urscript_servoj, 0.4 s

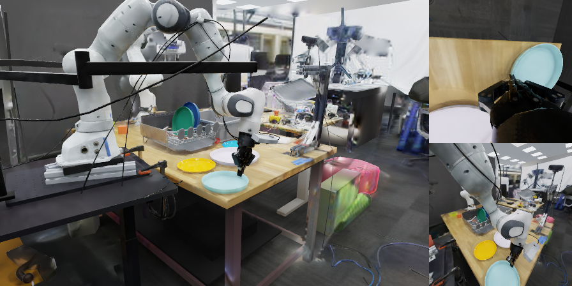R joints -33 46 7 -109 -22 141 -109, 483 -260 24, -25 -5 -97, -95 -18 25, 3. Camera -220 -1120 476, 53 80 -28, 83 -56 0
servoj([-0.5718, 0.8047, 0.1185, -1.9106, -0.3861, 2.4658, -1.9107])
rq_move(248)

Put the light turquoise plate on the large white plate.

servoj([-0.5920, 0.6844, 0.1444, -1.9635, -0.3600, 2.3991, -1.9393])
rq_move(255)
